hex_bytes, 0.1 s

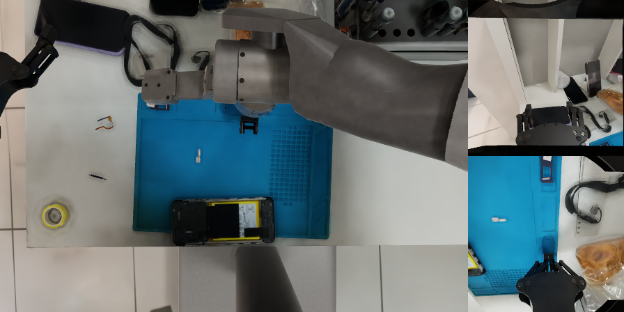R 18 604 73, 0 100 0, 4 0 100, 2. L -267 458 154, 25 29 92, 97 -4 -25, 72. Camera 618, -1 100 -1, 100 1 0

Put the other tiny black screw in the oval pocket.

7FA8007FD800800800D9A800800800800800800000
